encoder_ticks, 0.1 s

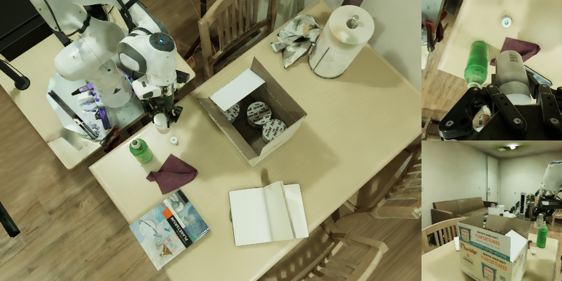R joints 1 -48 21 -168 -6 128 79, 316 42 248, 20 -31 -93, 85 53 0, 51. Camera 737 -87 1401, -22 18 -96, 64 77 0
2065,1500,2289,134,1979,3506,2952,51

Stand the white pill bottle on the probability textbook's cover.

2006,1592,2254,149,1940,3594,2903,12
